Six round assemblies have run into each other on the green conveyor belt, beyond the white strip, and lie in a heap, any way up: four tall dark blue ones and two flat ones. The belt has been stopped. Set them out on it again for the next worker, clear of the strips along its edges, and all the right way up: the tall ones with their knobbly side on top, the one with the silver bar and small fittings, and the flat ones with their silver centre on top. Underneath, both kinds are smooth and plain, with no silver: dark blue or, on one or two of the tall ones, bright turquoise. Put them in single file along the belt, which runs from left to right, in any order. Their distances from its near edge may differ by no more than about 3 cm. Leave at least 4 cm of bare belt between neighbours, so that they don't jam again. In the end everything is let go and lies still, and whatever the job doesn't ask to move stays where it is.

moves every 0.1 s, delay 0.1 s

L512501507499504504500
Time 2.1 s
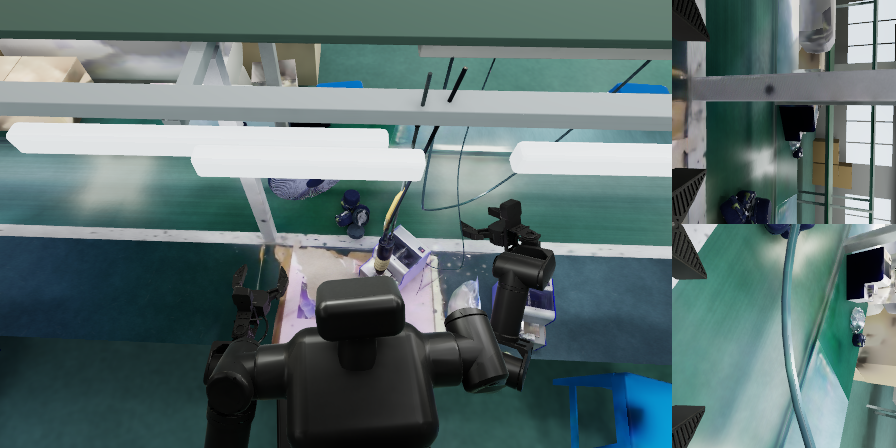C559 R609763414465557575590497544108e599753292 L441766375507524597600502492108e431744228

L523503514497507507500
L530499519498509509500e469510526
L531498519498510510500e467510531
L532499518498511512495
L532497518498511512495
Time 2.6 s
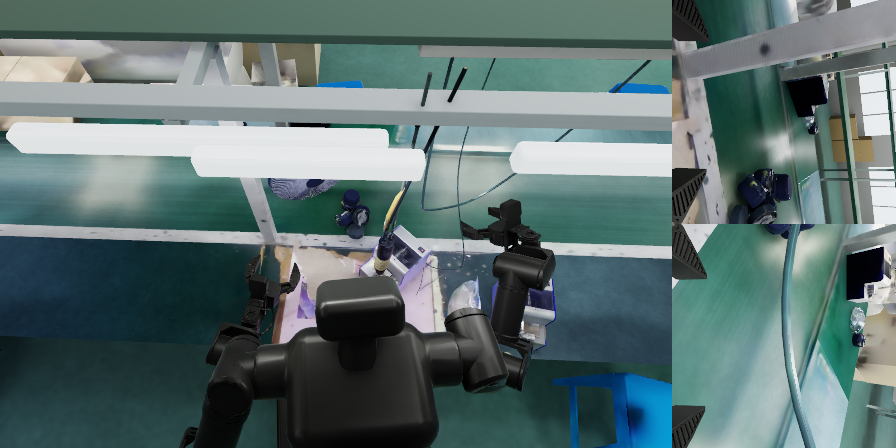C559 R609763414465557575590497544108e599753292 L452768382516532594596515478108e421748238

L532497519498511511494
L532497519499511511500
L532499519499510512500
L531501519498510512500
L532501519499511512500
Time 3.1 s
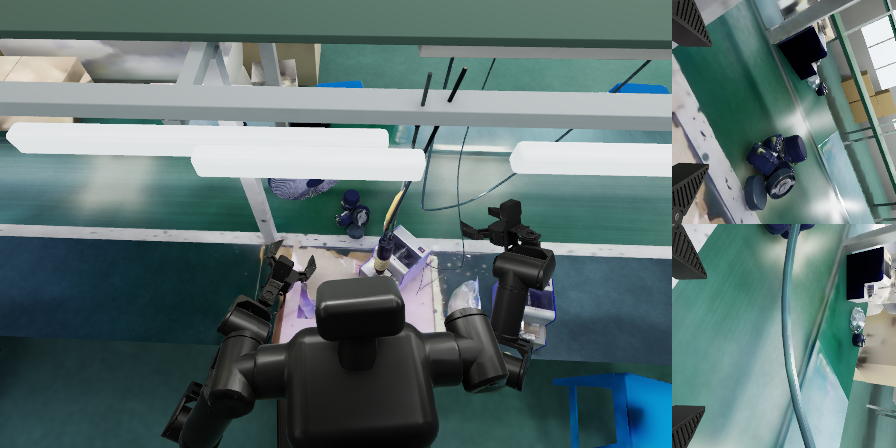C559 R609763414465557575590497544108e599753292 L468769391525540588585534461102e412753259

L530501519499510513500
L531503518499510513494
L531501519499511513494
L530504519498510513493
L529503520499510514500
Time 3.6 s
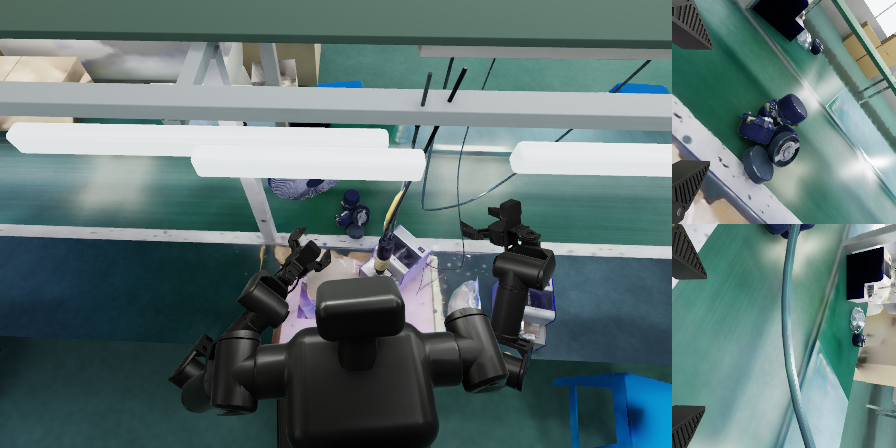C559 R609763414465557575590497544108e599753292 L483772399530550581567550445097e410753286

L530503519499510514500
L530503519499510514500
L530503519499511514500
L529504519499510514500
L527503519499510515495
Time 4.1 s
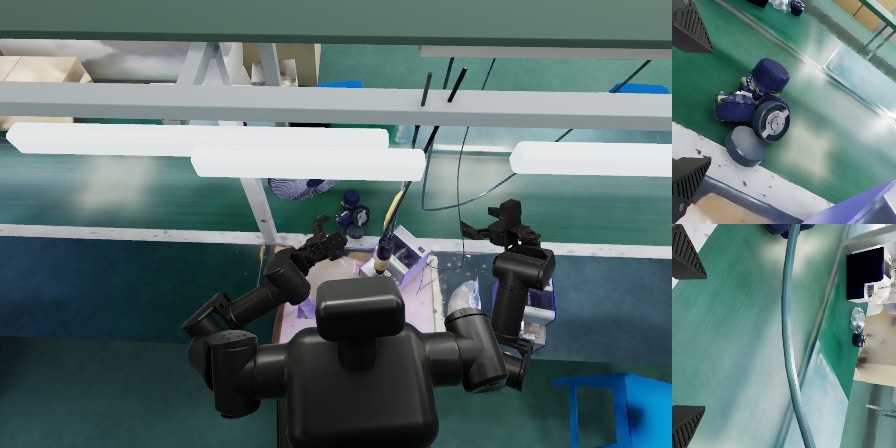C559 R609763414465557575590497544108e599753292 L498775408531560574542561433094e414746313

L528504518498510515495
L524503519498509514494
L523503517498509514500
L521502516499509514500
L520502516499509513500
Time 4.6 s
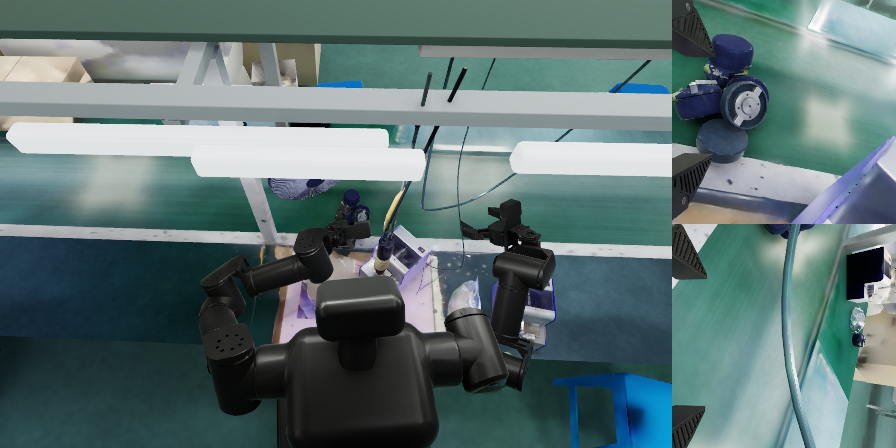C559 R609763414465557575590497544108e599753292 L511778415527571566514565425088e425733334

L517503515498508512500
L514504514498507511500
L508502509499505507500
L505503507499504506494
L506504507498504506494
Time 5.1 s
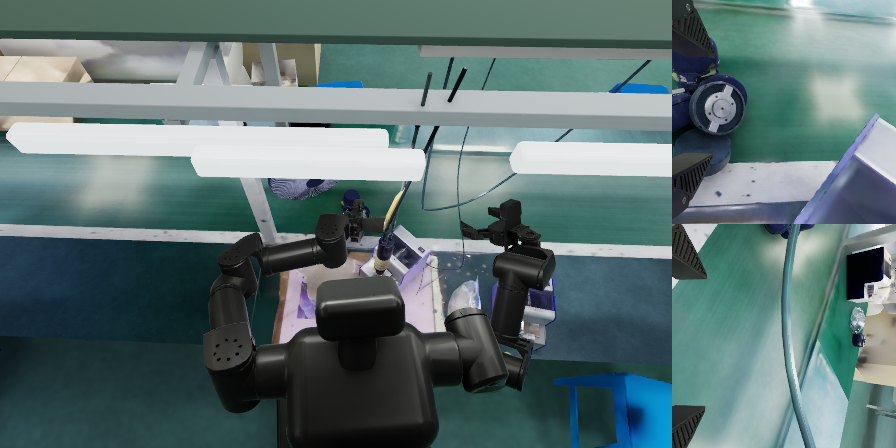C559 R609763414465557575590497544108e599753292 L519780421522577560493563422087e434723344

L507502507499504505495
L504503507499503505500
L503504505499503505500
L504503505499503504500
L501502504499501503500
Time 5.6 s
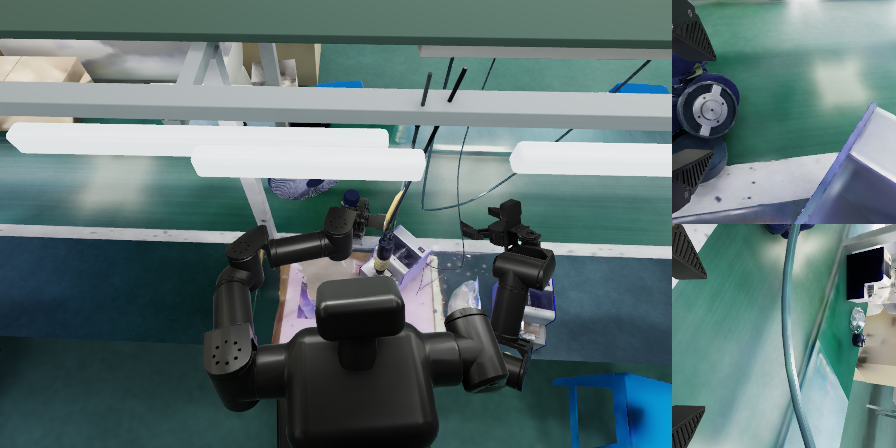C559 R609763414465557575590497544108e599753292 L522782423519580557482560422082e440718347

L501503503499501503500
L502504503499502503500
L501503503
L500500502
hold
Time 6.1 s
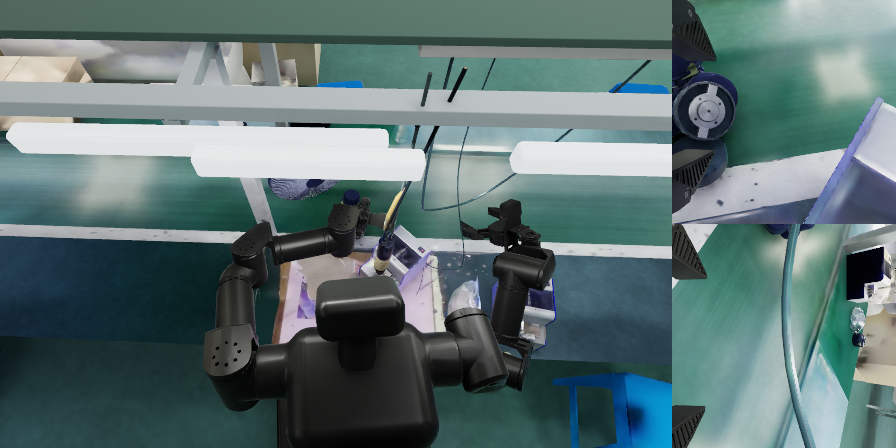C559 R609763414465557575590497544108e599753292 L522783425517582555478558421082e442717348

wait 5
L499506502
L498513503
L498516504
L499514504
L501511506
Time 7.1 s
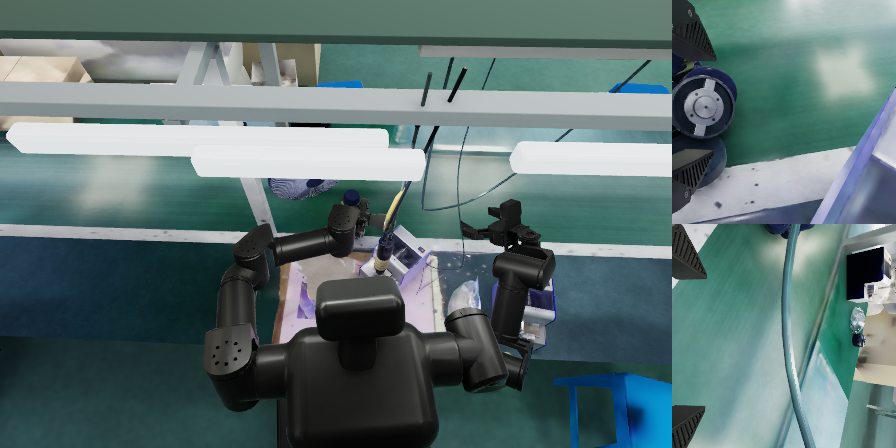C559 R609763414465557575590497544108e599753292 L522787426517582555478558421082e443718347

L501510506
L501508505
L500507504
L500504502500500500468
L500502501500500500468
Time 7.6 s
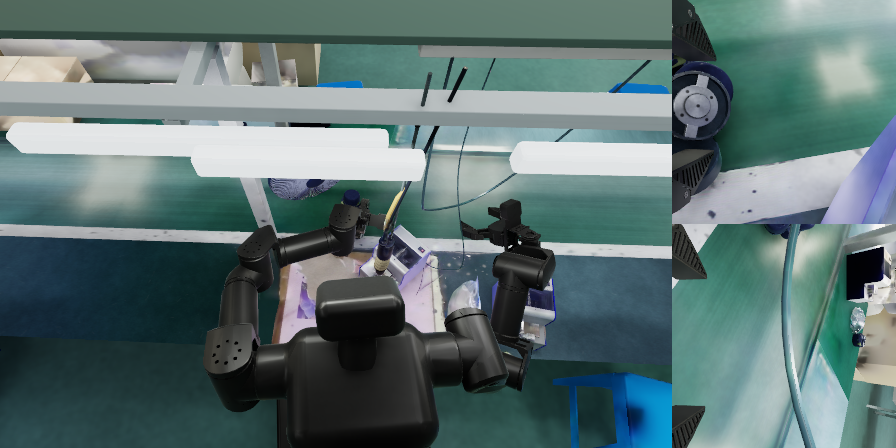C559 R609763414465557575590497544108e599753292 L522791429516582555478558421079e446720347

L500501500500500500475
L500500500500500500486
L500500500500500500486
L500500500500500500486
L500494500
L500488500
L500477501
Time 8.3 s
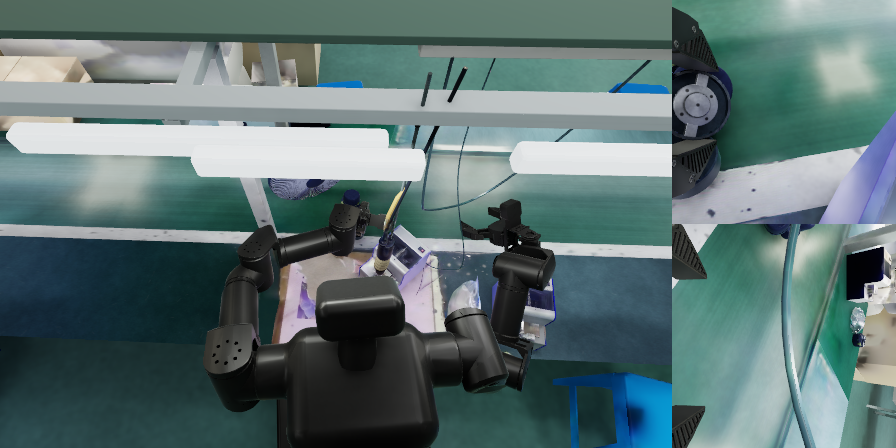C559 R609763414465557575590497544108e599753292 L523790428517582555477557421065e446719347

L499471502
L500479503
L499492503
L498499501
L498500501
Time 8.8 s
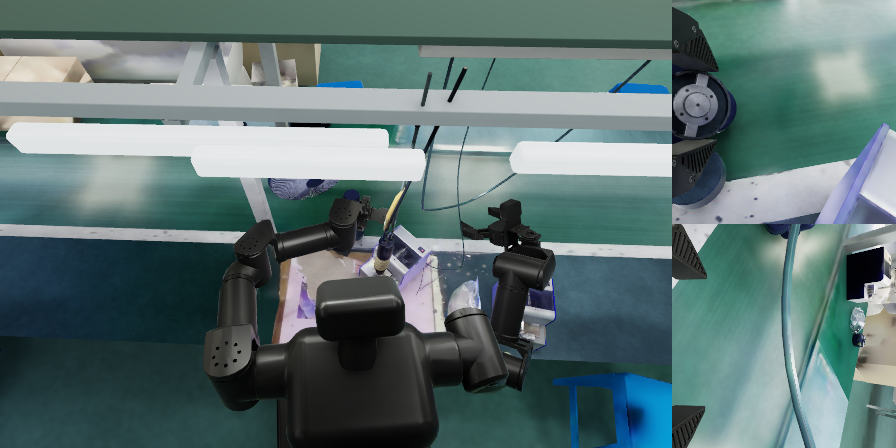C559 R609763414465557575590497544108e599753292 L523782429517582555478557421065e444716348

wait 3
L496489501503494496490
L493478501506487492490
L492478500506486490490
L491482499506486489490
L485487501505485489490
L485490500504486488490
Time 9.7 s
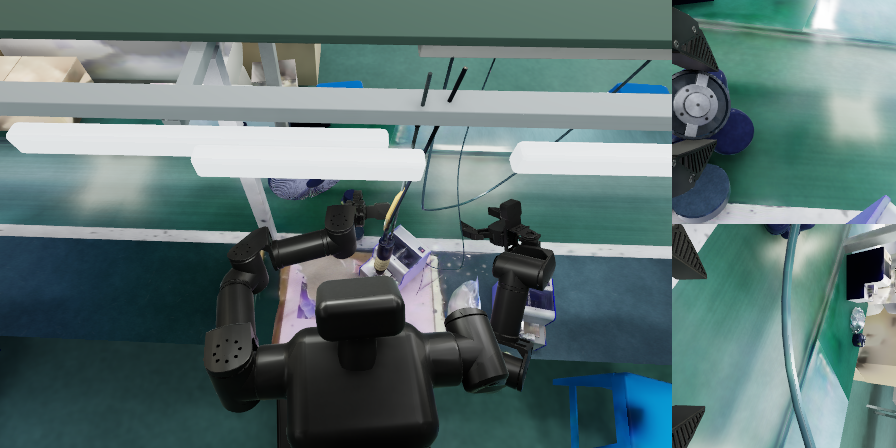C559 R609763414465557575590497544108e599753292 L517773430514574566504567425065e441722345

L482493501504486488490
L480496501504485488490
L480500501504485487490
L479502501503486487490
L477505501502486487490
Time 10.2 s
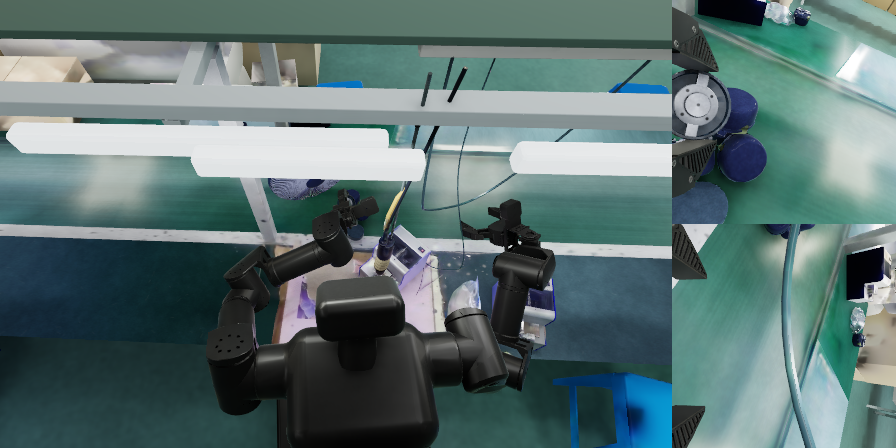C559 R609763414465557575590497544108e599753292 L507770432510565576537568437065e439735337

L476505503502485487490
L477508502501485487490
L478509502501486486490
L477511503501486486490
L476513503501485487490
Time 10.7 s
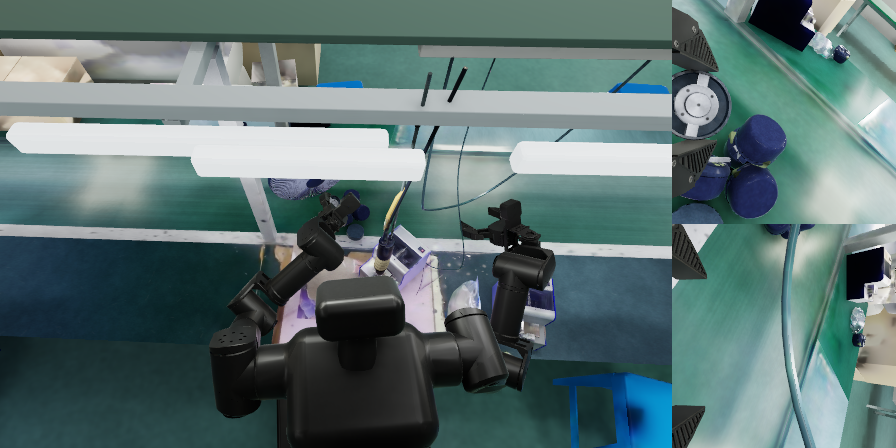C559 R609763414465557575590497544108e599753292 L494773434503560580566558453065e443748325

L477514503501485487490
L476515503500485487490
L475517503499484487490
L476517503499484487490
L478518502499485487490e502504493
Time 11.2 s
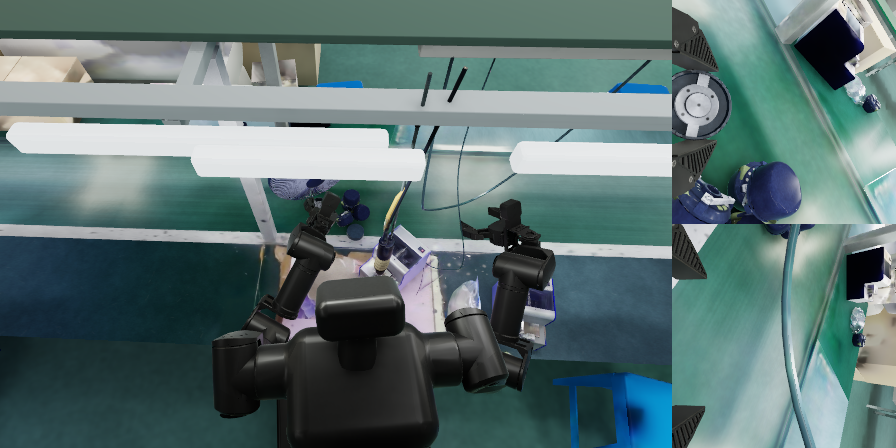C559 R609763414465557575590497544108e599753292 L482779436495559581587542475065e451756314

L476516504499485488490
L475515504499484489490
L478516503498484489490
L481515502498484490490
L482513502498483490490
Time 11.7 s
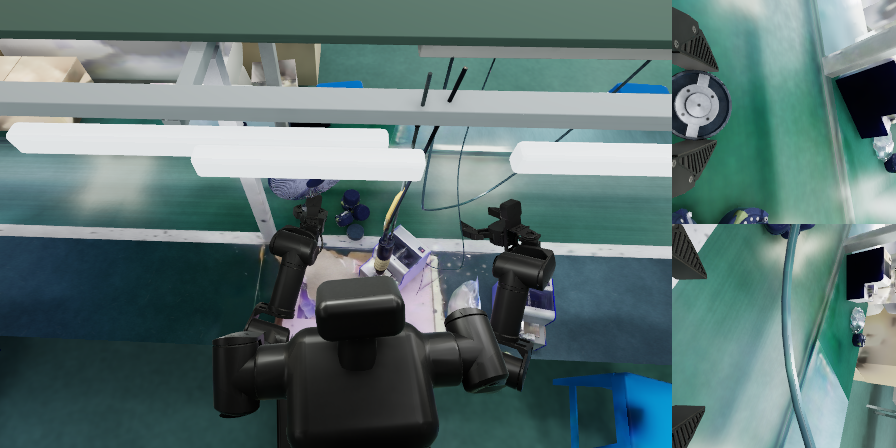C559 R609763414465557575590497544108e599753292 L471787438485563576598522501065e451757312

L484511502497483491490
L485511501497483491490
L488509501498483492490
L490510500497483492490
L493510500497484493490
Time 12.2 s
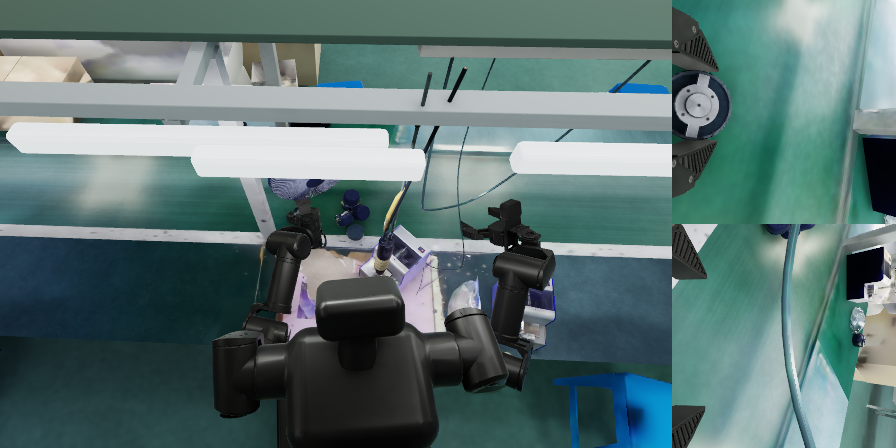C559 R609763414465557575590497544108e599753292 L463793438473570566595507531065e450755315

L494508500497485494490
L498506499498491496490
L499504500499493497490
L500506500498491497490e498495508
L500506500498491497490
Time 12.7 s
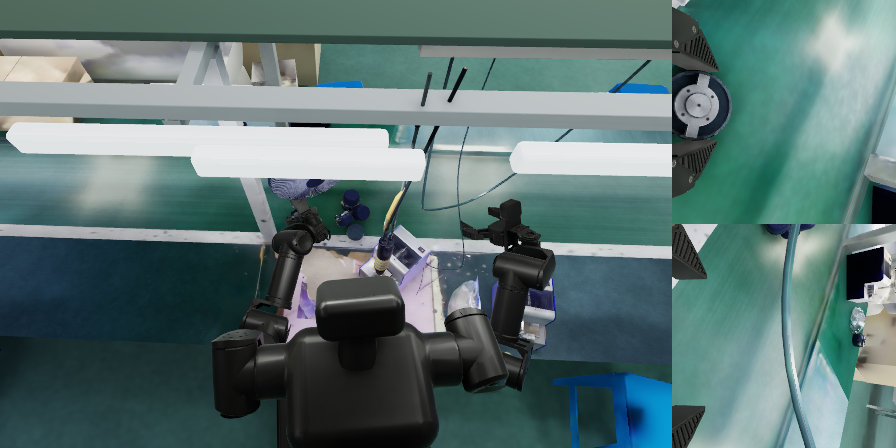C559 R609763414465557575590497544108e599753292 L460797437466575557586500551065e450753319

L499505501499495499490
L501506500
L502504500500500500518e487497504
L502503500500501500518e484497505
L500502500500501501515
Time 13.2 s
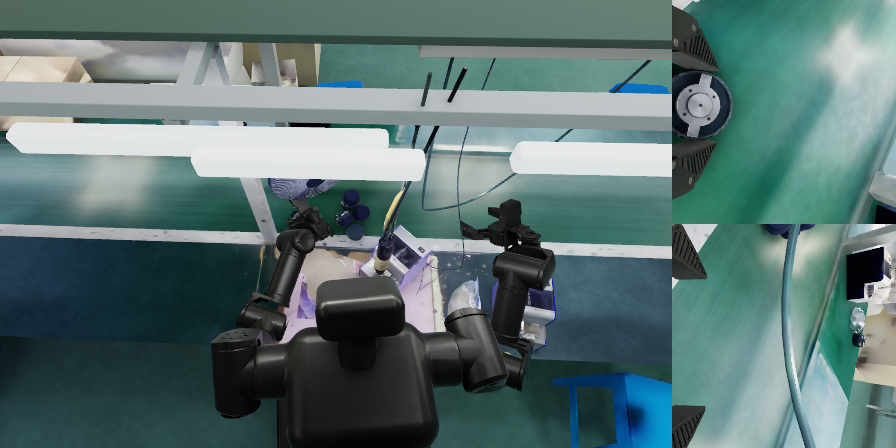C559 R609763414465557575590497544108e599753292 L460800437464577553583499556071e448751321

L501500500500500500506
hold
hold
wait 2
L506489495501502499500
L511478491501505497500
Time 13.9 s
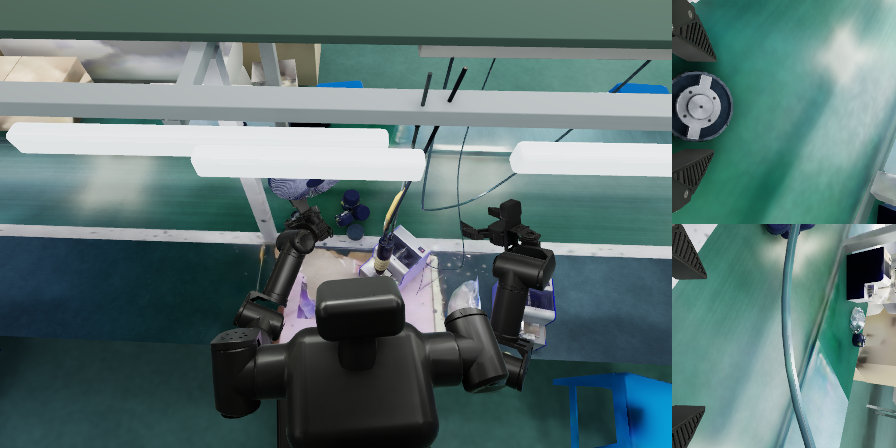C559 R609763414465557575590497544108e599753292 L460799437465577554583499556082e446751321

L517476488503509494500
L520480488504511492500e473505488
L525487487503513490500e472503490
L526488490503513491500
L530491492501513490500
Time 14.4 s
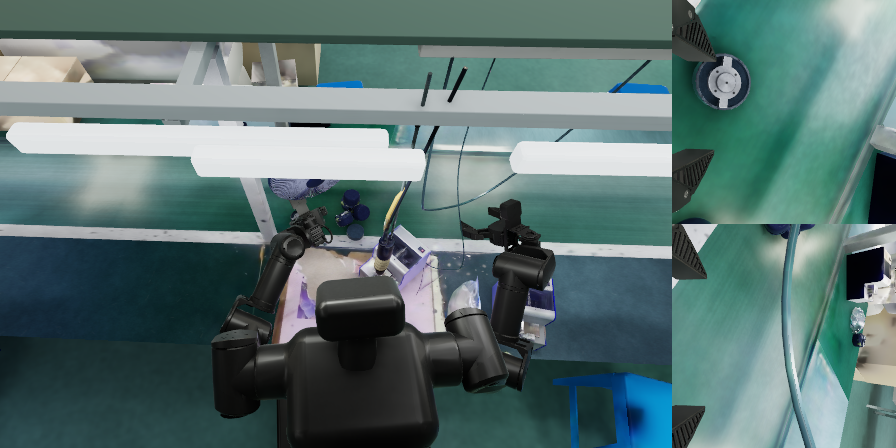C559 R609763414465557575590497544108e599753292 L471790431486578562591485539082e437753317

L529493494500512490500
L526493497500510490500e487494504
L525494498499509491500e487492507
L522494500498509492500
L523495500496508492500
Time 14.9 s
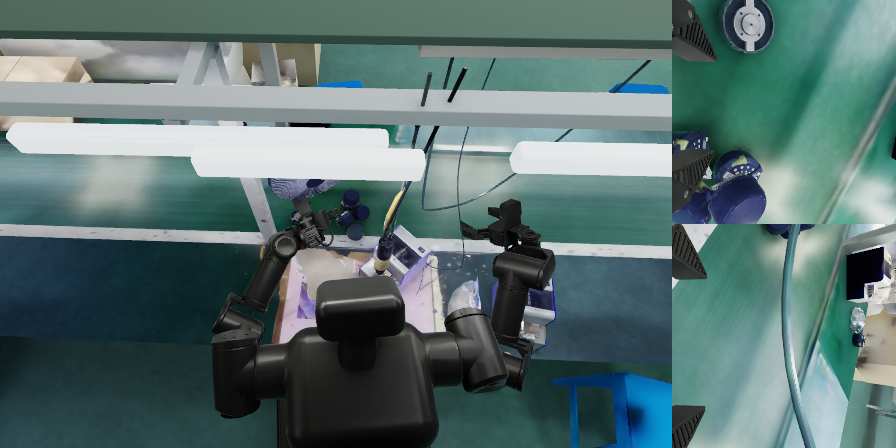C559 R609763414465557575590497544108e599753292 L487786428513578561592468521082e432752317

L518496501495506492500
L518495502496506492500
L509497502498504495500e493491509
L508499502497503496500e493490510
L507502502496503497500
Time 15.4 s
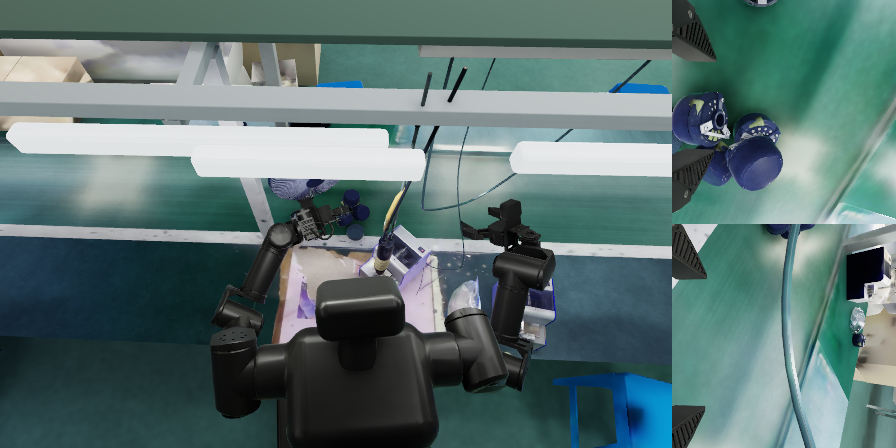C559 R609763414465557575590497544108e599753292 L496785428530580553589457514082e432748322

L508501502497502497500
L507502502497502497500
L507504502497502498500
L504504503498501498500
L506504502e494493506
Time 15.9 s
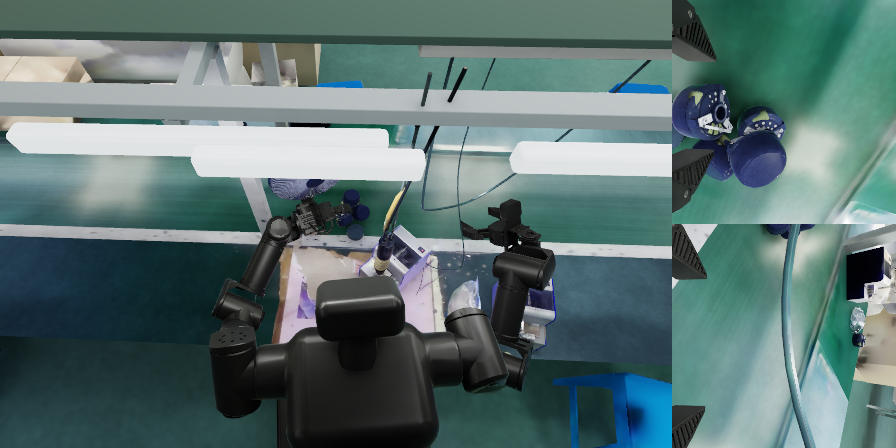C559 R609763414465557575590497544108e599753292 L499786430535581547588454513082e432745326

L504506502499501499500e493492506
L500504501
L499502500
hold
hold
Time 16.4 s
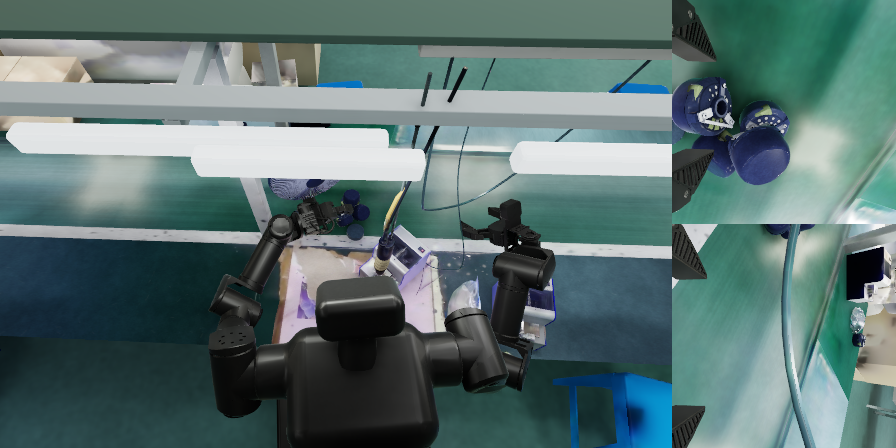C559 R609763414465557575590497544108e599753292 L501788430537581546587453513082e431743328

L503506501
L507512502
L509514502
L509513503
L507511504
L506510504e501494506
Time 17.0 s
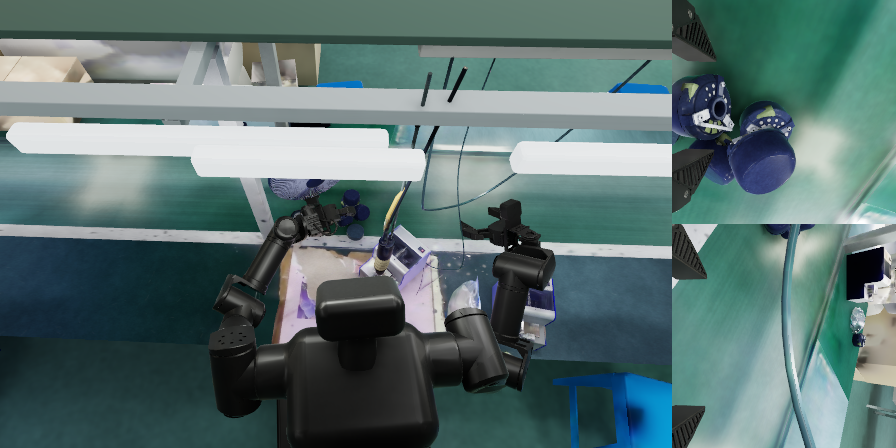C559 R609763414465557575590497544108e599753292 L503793431537581546587453513082e433743329

L505508504e499493506
L502508503
L501505502500500500468
L501502501500500500468
L501499500500500500475
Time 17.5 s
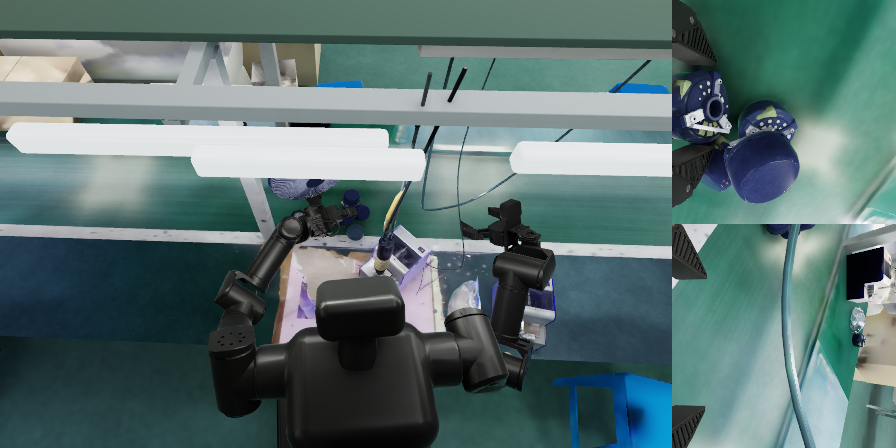C559 R609763414465557575590497544108e599753292 L505797433537581546587453513070e434741331

L501500500500500500487
L502500500500500500487
L502499500500500500487
L501493500
L500487500
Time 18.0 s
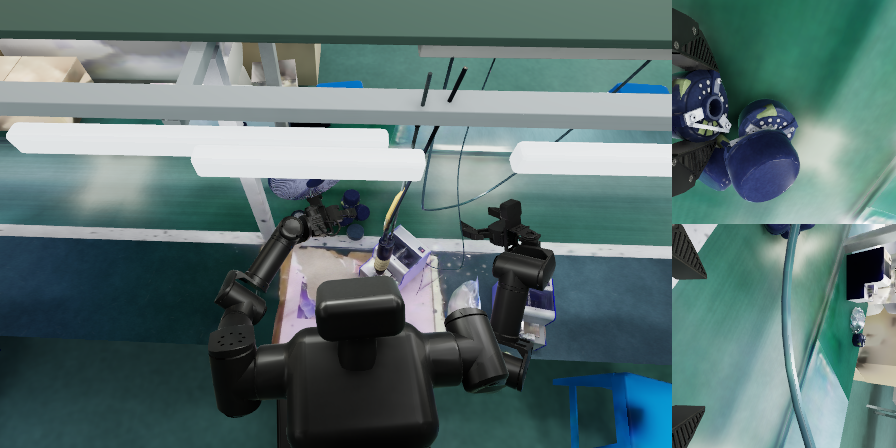C559 R609763414465557575590497544108e599753292 L505797432537581545587453513064e434741331

L500477501
L499472501
L499481502
L499493502e495495503
Le495496502
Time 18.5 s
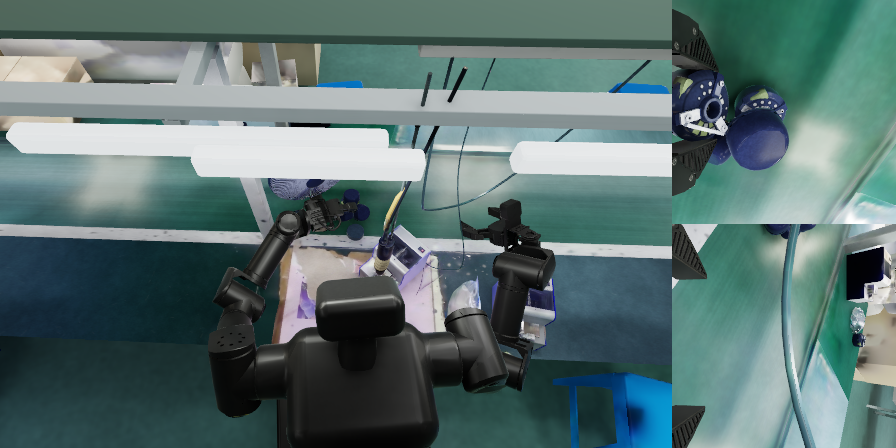C559 R609763414465557575590497544108e599753292 L506788433537581546587453513063e433740332

L498500501
hold
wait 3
L495498501506502503490
L490497503513504506490
L487506503515505507490
